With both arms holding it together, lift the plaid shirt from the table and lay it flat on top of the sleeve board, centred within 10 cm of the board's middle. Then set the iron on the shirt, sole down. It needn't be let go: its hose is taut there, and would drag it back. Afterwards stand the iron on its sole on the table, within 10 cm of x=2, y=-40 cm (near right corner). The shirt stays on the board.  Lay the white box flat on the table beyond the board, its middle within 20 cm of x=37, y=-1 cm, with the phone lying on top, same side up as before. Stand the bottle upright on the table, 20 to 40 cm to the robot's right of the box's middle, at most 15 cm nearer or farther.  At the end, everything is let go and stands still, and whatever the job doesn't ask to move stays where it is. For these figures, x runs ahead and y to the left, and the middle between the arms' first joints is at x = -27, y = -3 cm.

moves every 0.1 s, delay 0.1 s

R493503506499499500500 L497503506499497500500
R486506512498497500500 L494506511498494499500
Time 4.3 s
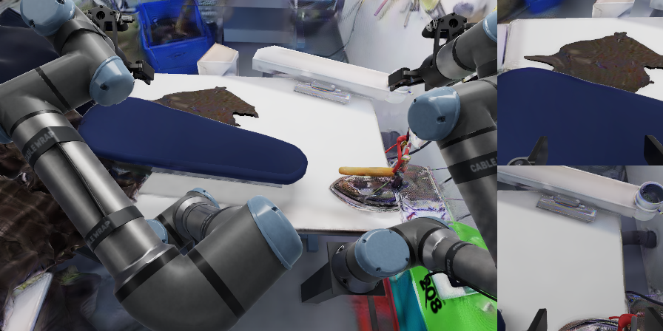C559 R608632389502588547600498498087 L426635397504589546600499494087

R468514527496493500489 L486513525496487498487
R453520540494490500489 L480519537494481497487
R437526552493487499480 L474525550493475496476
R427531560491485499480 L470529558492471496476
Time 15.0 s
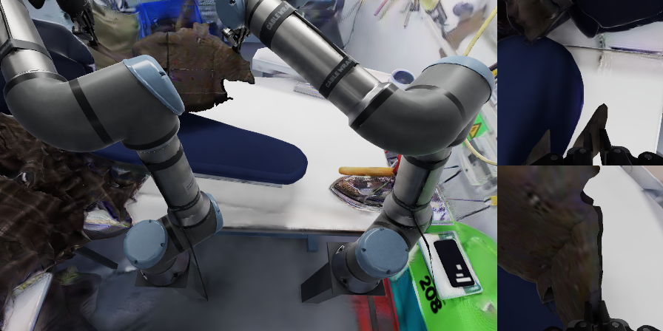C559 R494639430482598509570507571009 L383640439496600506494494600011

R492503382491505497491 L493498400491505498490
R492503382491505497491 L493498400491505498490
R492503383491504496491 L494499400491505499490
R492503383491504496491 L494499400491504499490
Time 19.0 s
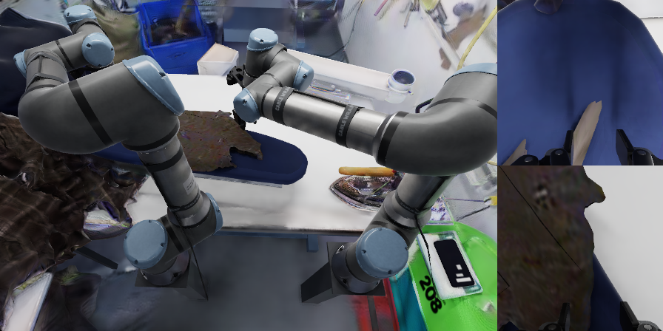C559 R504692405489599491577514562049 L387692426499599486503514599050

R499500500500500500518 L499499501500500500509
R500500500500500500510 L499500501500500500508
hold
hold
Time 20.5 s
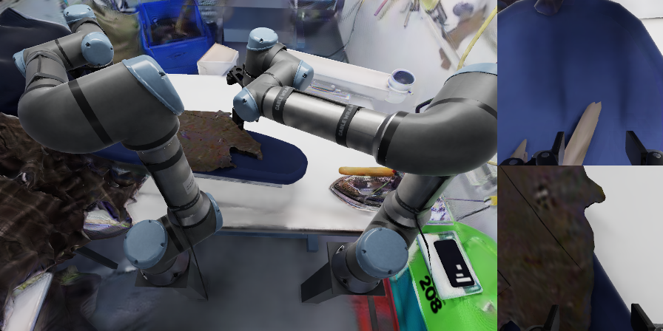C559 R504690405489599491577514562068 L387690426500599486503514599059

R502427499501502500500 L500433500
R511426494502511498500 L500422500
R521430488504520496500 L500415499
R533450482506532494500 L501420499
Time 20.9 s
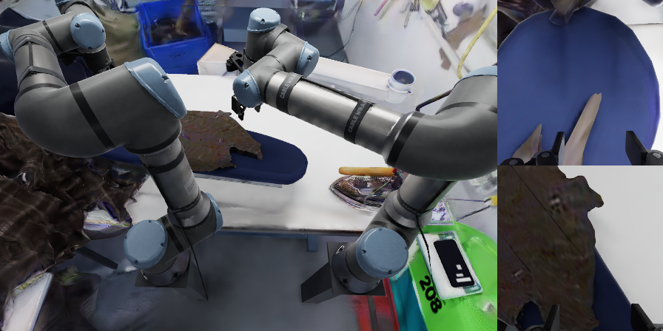C559 R505674404490599493580513558068 L387674427500599486503514599059

R543468477508541492500 L501426499
R549483474510547491500 L501446499
R554494471510550490500 L501464499
R555499470511551490500 L501479499
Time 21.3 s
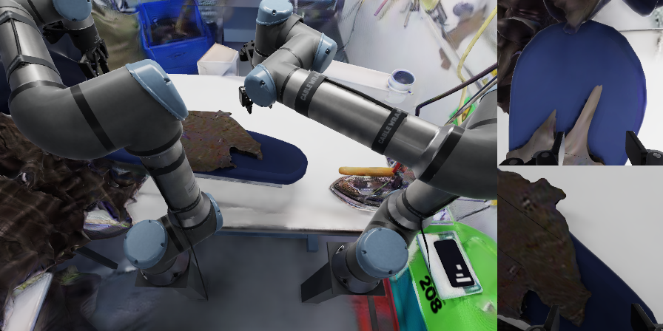C559 R516667399496600502596504528068 L387659426500599486503514599059

R556501470511552490500 L501489499
R556502470511552490500 L500494499
R557502470511552490500
R557503470511552490500
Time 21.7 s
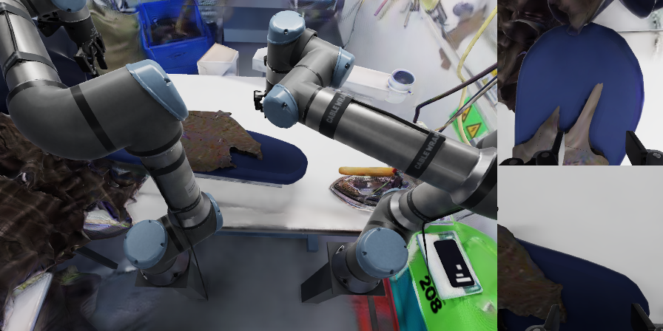C559 R529667392507599511599495485068 L387655426499599486503514599059

R557503469511553490500 L500503500
R557503469511553490500 L500504500
R557503469511553490500 L500504500
R557502469511553489500 L500503500
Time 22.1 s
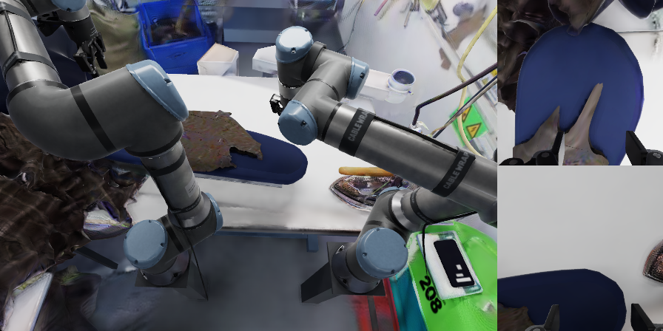C559 R543668385521597513582490443068 L387655426499599486503514599059

R556502469511552489500 L500502500
R556502469511552489500
R556502468511552489500
R557503468511552489500
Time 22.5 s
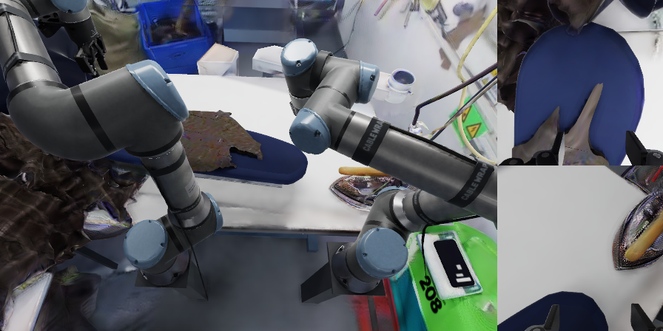C559 R557669378535593510549491413068 L387656426499599486503514599059

R558504468511552490500
R562514471510546491500
R566523474508539492500
R564533480506527495500
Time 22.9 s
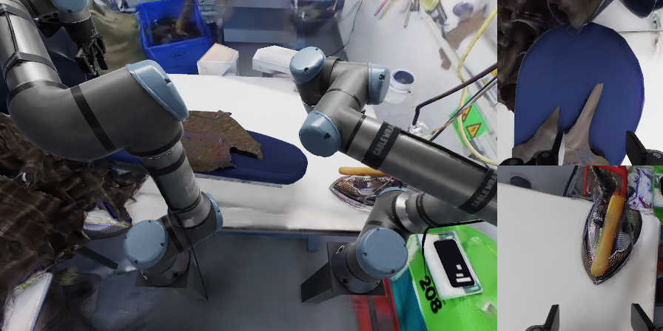C559 R571671371544590502509497400068 L387656426499599486503514599059

R562540486503517497500
R546532491502509498500
R530523495501505499500
R517513497
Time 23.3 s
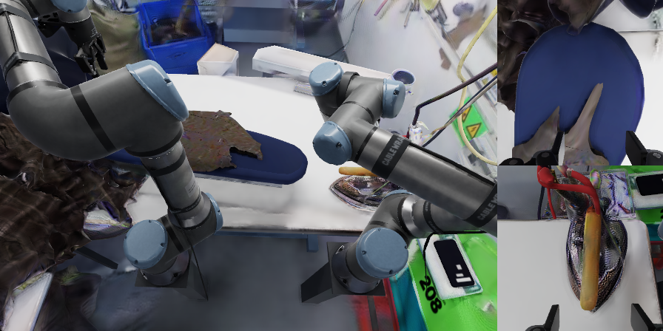C559 R585679369547588498495500400068 L387656426499599486503514599059

R508506499
R504503499
R502501500
hold
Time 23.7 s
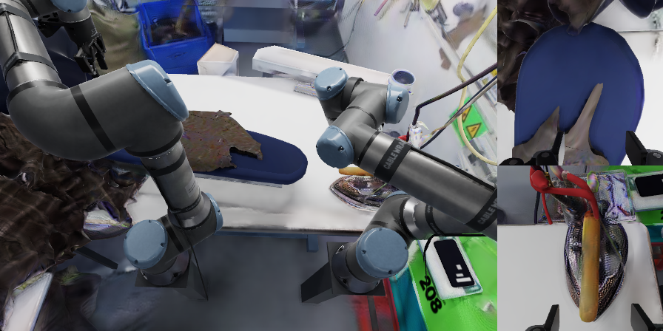C559 R587681368547588497494500400068 L387656426499599486503514599059

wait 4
R512508498
R525517497
R541528495
R553536493500501500500
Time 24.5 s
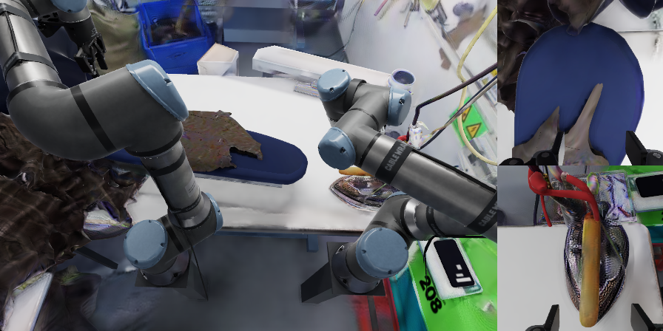C559 R590683368547588497494500400068 L387656426499599486503514599059

R560541492
R563544491
R556543492500502500500
R549540493
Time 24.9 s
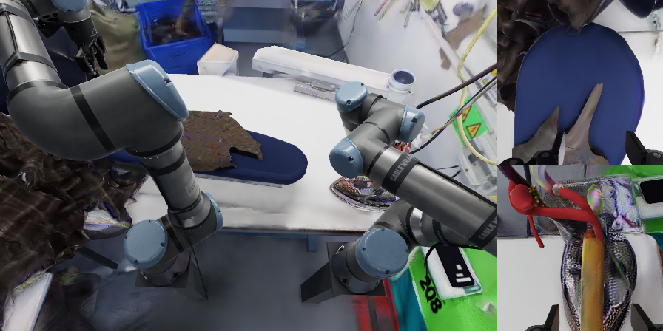C559 R605693367547588497493500400068 L387656426499599486503514599059

R539538494
R531537495
R526536496
R522536497
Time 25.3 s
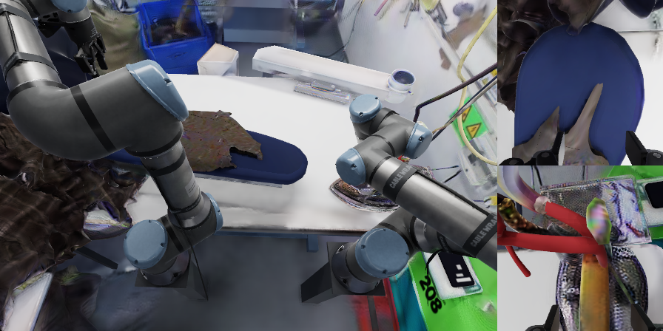C559 R614702366547588497492501400068 L387656426499599486503514599059

R516527498
R511518498
R506510499500500500460
R503505499500500500460
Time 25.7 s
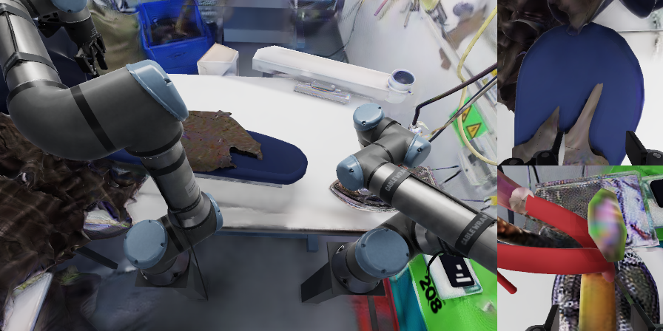C559 R617708366547588497492501400068 L387656426499599486503514599059

R502503499500500500460
R501502499
R500501499500500500460
R500501500500500500461
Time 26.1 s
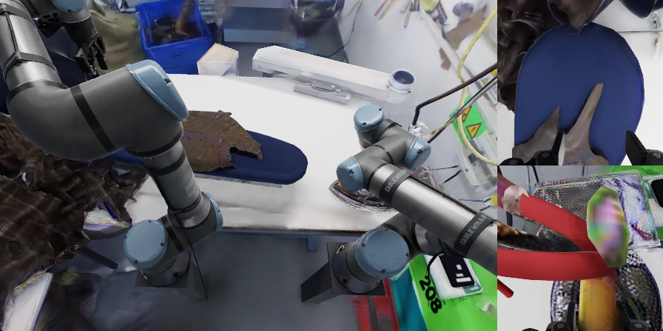C559 R618709366547588497492501400032 L387656426499599486503514599059

R500500500500500500468
R500500500500500500468
R500500500500500500468
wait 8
R500487500
R500474500
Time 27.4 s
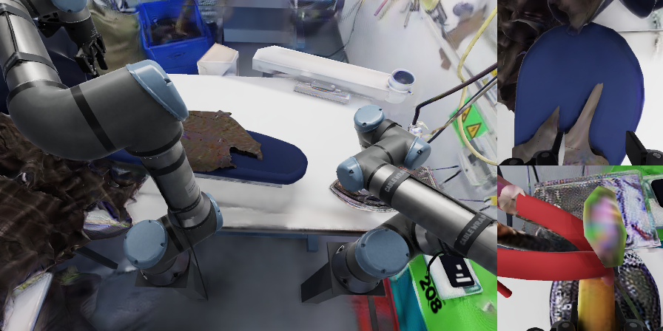C559 R618709366547588497492501400032 L387656426499599486503514599059

R500449500
R499426502
R499410501
R499400501
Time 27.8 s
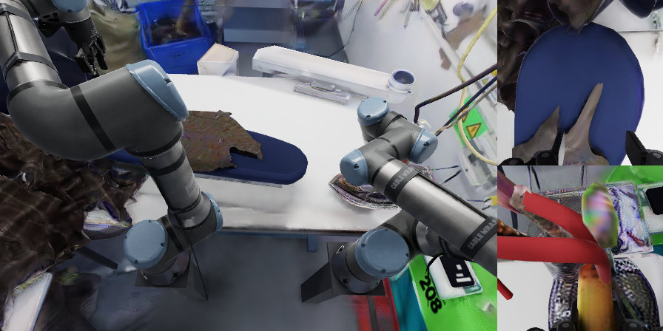C559 R618697366547588496492500400032 L387656426499599486503514599059

R497395501
R495392501500501500490
R480396503500504500490
R465401504500507500490
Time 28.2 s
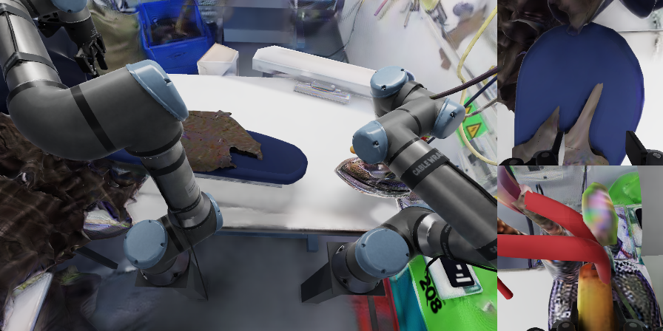C559 R617672366547588496491500400032 L387656426499599486503514599059

R440421508500513500490
R420438511501517500490
R403460514501521500490
R392475516501523500490
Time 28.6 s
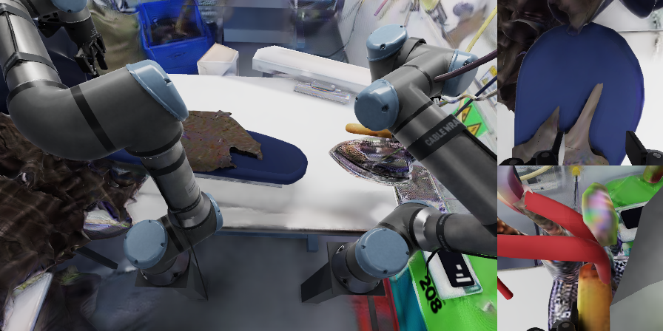C559 R602654368546588491480500402032 L387656426499599486503514599059

R386486516500524500490
R383492516500524500490
R382496516500525500490
R381497516500525500490
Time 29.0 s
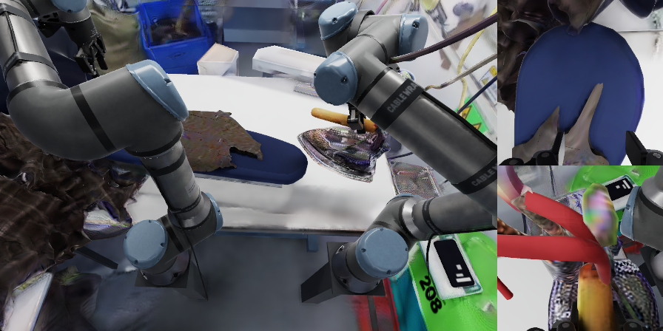C559 R575651371543588482461500408032 L387656426499599486503514599059

R381498516500525500490
R381498517500525500490
R381498517500525500490
R380498517500525500490
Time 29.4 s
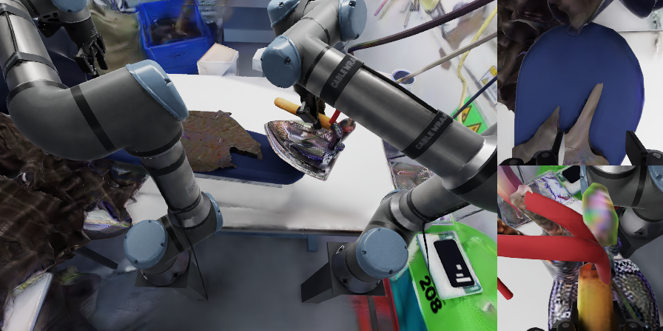C559 R546651374539588473443500418032 L387656426499599486503514599059

R380498517500525500490
R380498517500525500490
R380498516500525500490
R381498516500525500490
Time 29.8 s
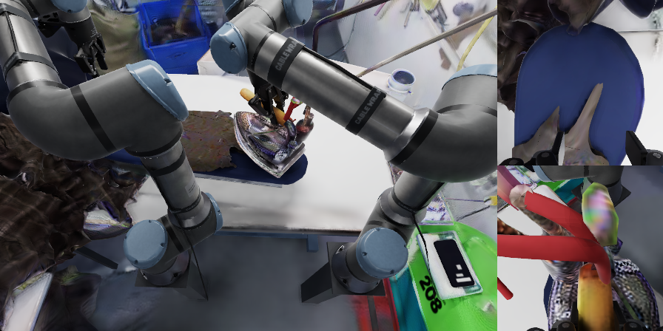C559 R517651378532588466427500432032 L387656426499599486503514599059

R382499516500525500490
R383500516500525500490
R402509513500521500490
R420518510500517500490
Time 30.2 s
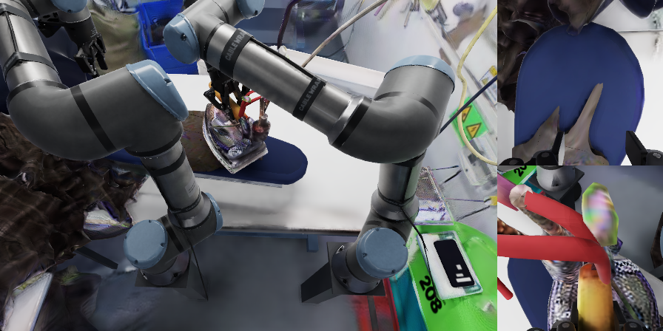C559 R489651381525588460414501448032 L387656426499599486503514599059

R446525507500511500490
R466530505500507501490
R480528506500503501490
R488524507
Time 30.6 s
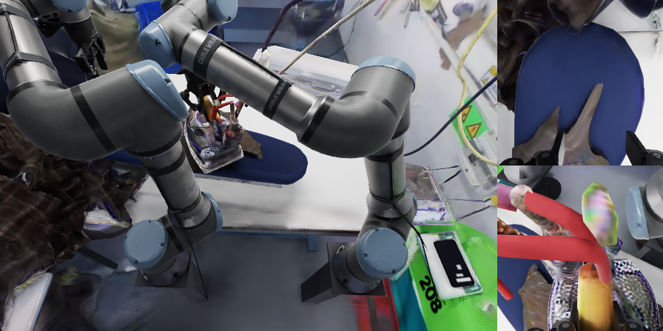C559 R477658383521588458410501456032 L387656426499599486503514599059

R491521508
R493517509
R493516510
R494515511
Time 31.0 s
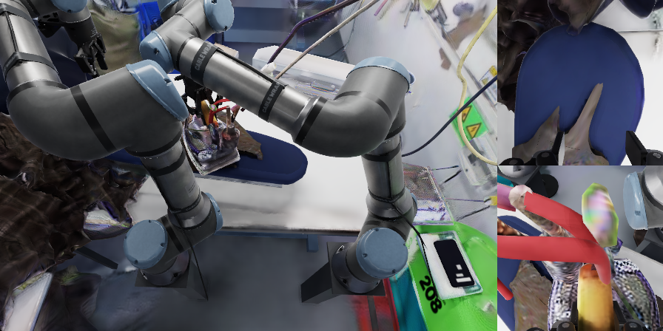C559 R475663385521588458410500456032 L387656426499599486503514599059

R495511508
R496507506
R497503503
R498501502
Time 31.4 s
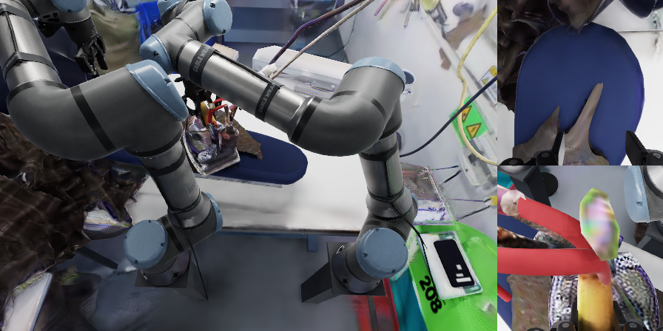C559 R474666387521588458410500456032 L387656426499599486503514599059

R498500501
hold
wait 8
R500485500
R501472499
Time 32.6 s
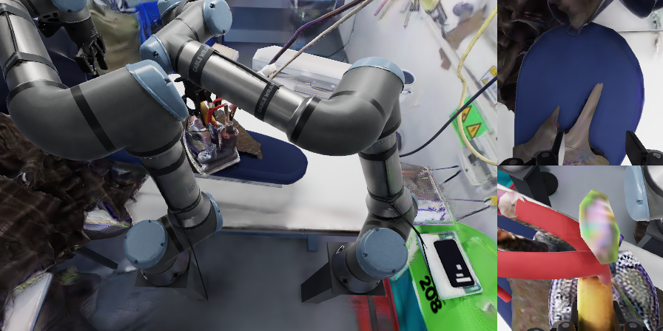C559 R474666387521588458410500456032 L387656426499599486503514599059

R511457499500497500490
R521445498500494500490
R548453496500485500490
R571463494500477500490
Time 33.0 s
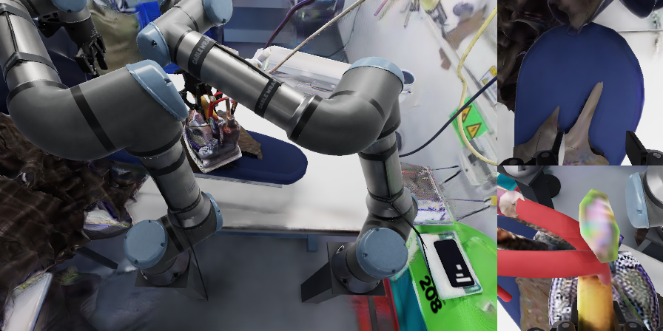C559 R477657387523588458412501453032 L387656426499599486503514599059

R591474493500470501490
R604484492500465501490
R611490492500463501490
R614494492500461500490
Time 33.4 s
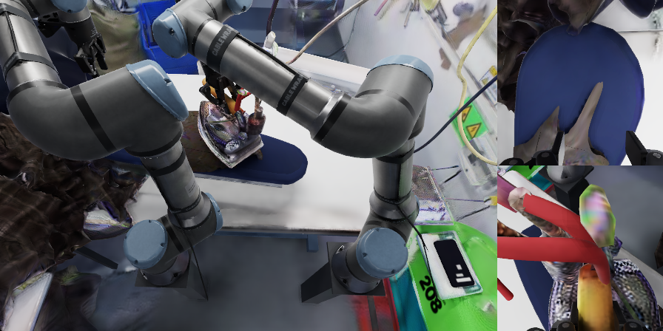C559 R499652386532588465426500433032 L387656426499599486503514599059

R615496492500461500490
R615497492500460500490
R615497492500460500490
R615497492500460500490
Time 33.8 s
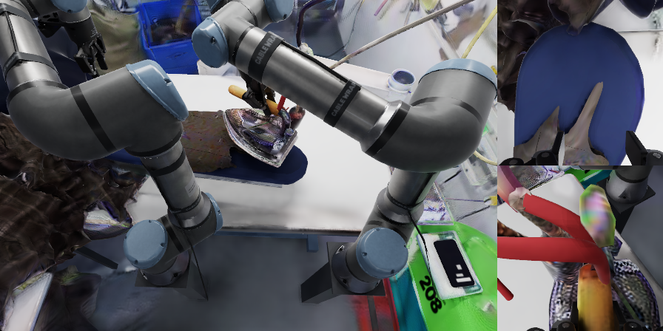C559 R527651386542588477452500412032 L387656426499599486503514599059

R615497492500460500490
R615498492500460500490
R615498492500460500490
R615498492501460500490
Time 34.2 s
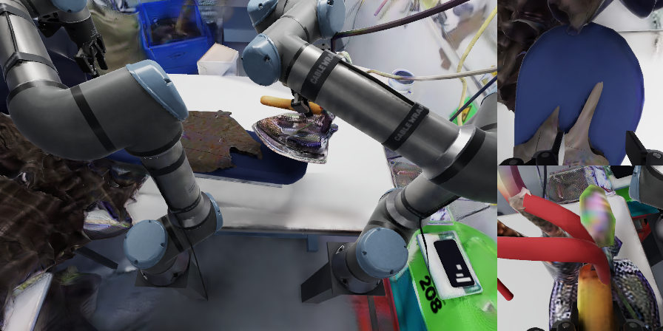C559 R555651385547588492484500401032 L387656426499599486503514599059

R615498492501460500490
R614498493501460500490
R613502493501461500490
R613505493500461500490
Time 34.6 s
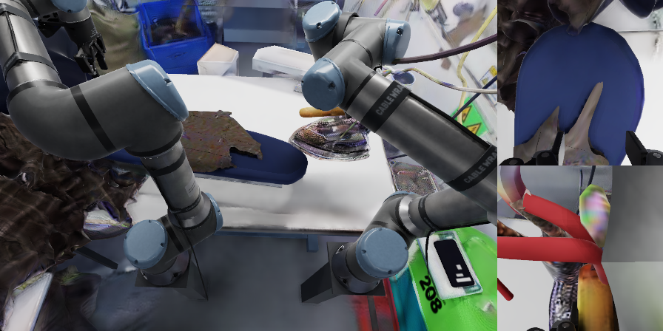C559 R582651384546588508518500402032 L387656426499599486503514599059

R602520493500464500490
R592534493501468499490
R570551495501475499490
R552563496501482499490
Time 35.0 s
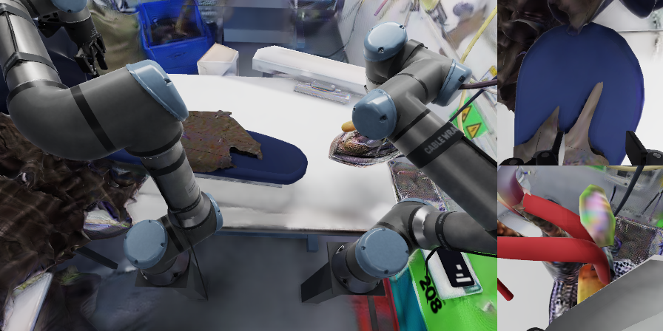C559 R607657384541589521545499411032 L387656426499599486503514599059

R533573498501489500490
R519578499501494500490
R510581499501497500490
R505583500
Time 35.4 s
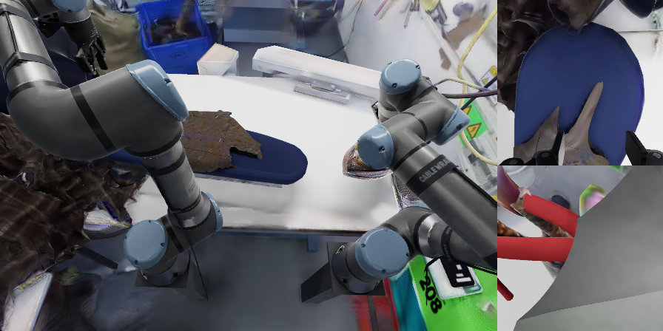C559 R614675384540588524553500415032 L387656426499599486503514599059

R502579500
R501575500
R499559499
R497544498
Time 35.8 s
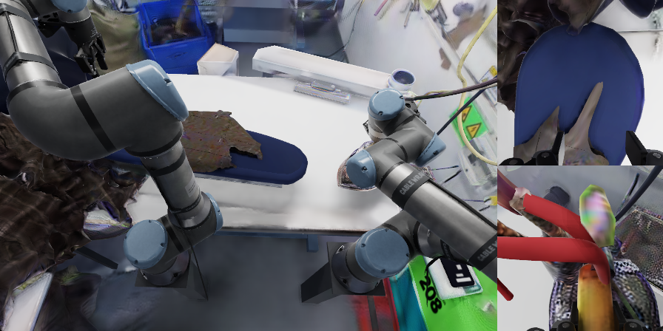C559 R615695383540588525554500416032 L387656426499599486503514599059

R495530498
R493521497
R492516497
R492514497
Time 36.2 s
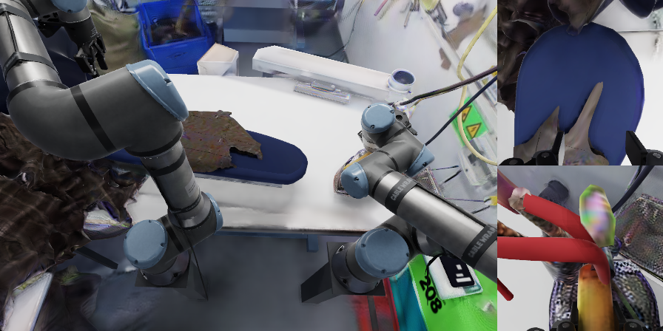C559 R614703382540588525554500416032 L387656426499599486503514599059

R491513497
R491513497
R493510498
R495506499
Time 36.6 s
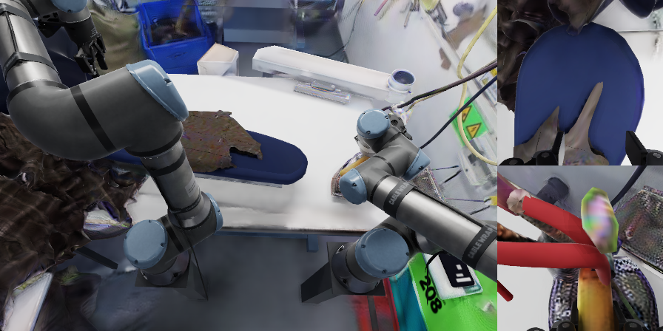C559 R612706381540588525554500416032 L387656426499599486503514599059

R497503500
R498500501
hold
R499499501
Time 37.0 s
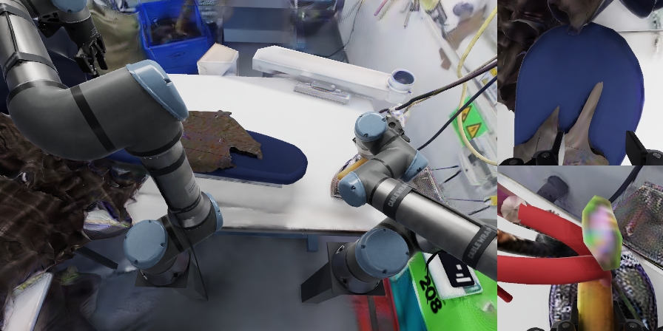C559 R611707381540588525554500416032 L387656426499599486503514599059

R499499501
R499499501
R500500501
R500502501
hold
R500502500
R500502500
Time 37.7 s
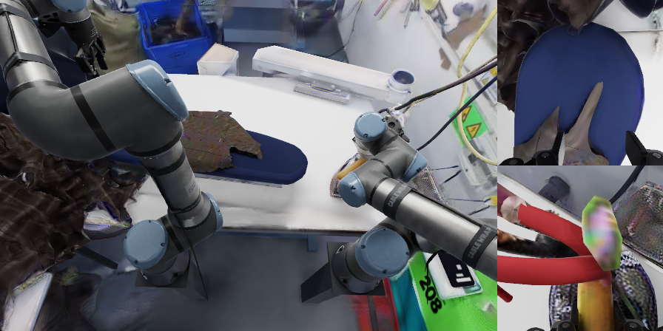C559 R611707381539588526554501416032 L387656426499599486503514599059

hold
hold
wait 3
R501501499500500500530
R501501499500500500530
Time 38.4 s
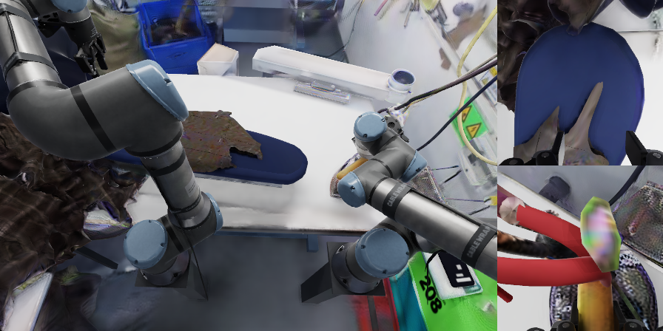C559 R611707381540588526554501416032 L387656426499599486503514599059

R501501499500500500530
R501501498500500500530
R500500499500500500526
R500500500500500500509
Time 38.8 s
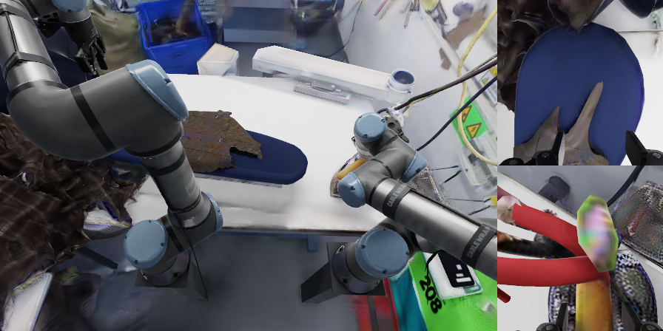C559 R611708381540588526554500416062 L387656426499599486503514599059

hold
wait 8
R494487497
R488474493
R480456487
